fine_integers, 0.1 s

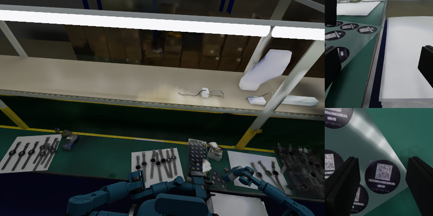R 454 -431 24, 24 17 -96, 62 -79 1, 41. L 344 -318 15, 10 -96 -27, -100 -10 -1, 72. Camera -73 59 1272, 70 5 -71, 9 -100 3
45407,-43121,2436,-28575,-9876,-4363,4058,34434,-31753,1512,14863,-13522,11365,7200

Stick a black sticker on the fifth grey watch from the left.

45321,-43104,1632,-28590,-9814,-4458,4048,34426,-31739,1514,14861,-13528,11366,7200
